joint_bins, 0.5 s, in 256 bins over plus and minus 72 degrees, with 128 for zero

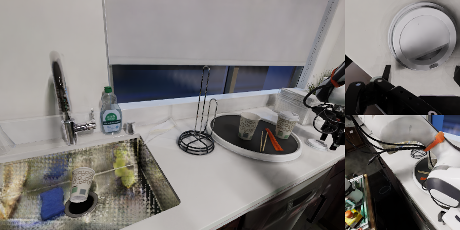R joints -15 41 -31 -100 29 133 66, 492 -444 13, 1 1 -100, 80 -60 0, 85. Camera 112 534 421, 85 -34 -40, -34 -94 7

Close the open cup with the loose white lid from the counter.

133 128 128 127 128 128 134 255
